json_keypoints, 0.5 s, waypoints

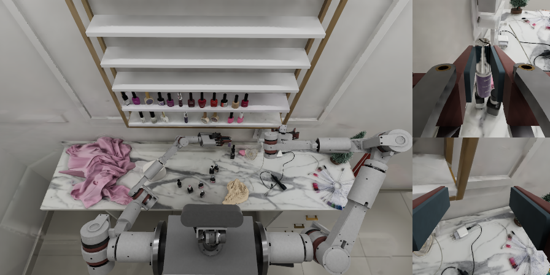R 527 -379 466, 72 -49 -49, -39 -87 30, 59. L 639 -122 200, 25 -89 -37, -96 -27 0, 14. Camera -114 18 1359, 55 0 -83, 0 -100 1
{"right": {"points": [440.8, -320.0, 524.9, 542.6, -343.9, 453.9, 511.9, -413.2, 477.5]}, "left": {"points": [609.7, -14.3, 244.6, 623.0, -126.1, 199.7, 655.9, -117.0, 199.8]}}

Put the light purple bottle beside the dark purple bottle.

{"right": {"points": [440.8, -320.1, 524.9, 542.7, -344.0, 454.0, 511.8, -413.4, 477.6]}, "left": {"points": [487.4, 81.6, 367.6, 566.1, 2.2, 323.0, 579.0, 17.4, 323.1]}}
